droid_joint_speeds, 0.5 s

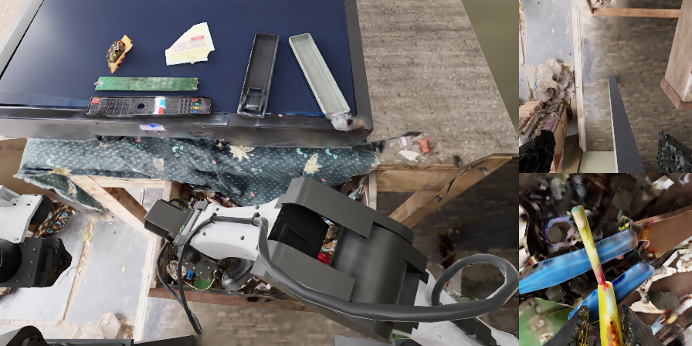R joints 65 146 94 -29 0 5, 199 116 -136, 7 12 -99, 87 -50 0, 24. L joints 19 54 29 -54 4 20, 154 349 42, 20 -1 -98, -3 -100 0, 65. Camera 59 -2 550, 44 1 -90, 0 -100 -1

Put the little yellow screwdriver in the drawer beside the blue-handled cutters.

[0.09, -0.45, -0.21, -0.24, 0.26, -0.01, 0.74, 0.00, 0.00, 0.00, 0.00, 0.00, 0.00, 0.30]
